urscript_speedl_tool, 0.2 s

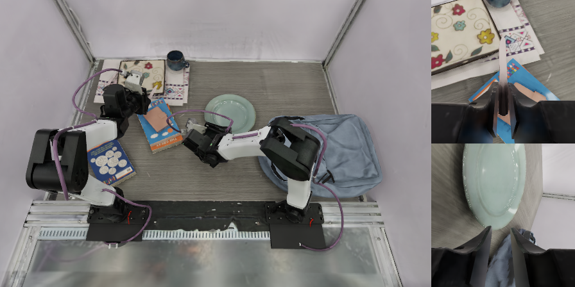R 55 793 481, 18 46 87, 35 -85 38, 30. L -255 747 595, 28 37 88, 95 0 -30, 12. Camera 863, 2 88 47, 100 -2 0

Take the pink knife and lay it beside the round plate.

speedl(in_tool([0.020, 0.058, 0.014, 0.15, -0.28, 0.65]), a=5) # right
rq_move(168) # right
speedl(in_tool([-0.009, 0.143, -0.022, -0.11, 0.05, 0.03]), a=5) # left
rq_move(255) # left
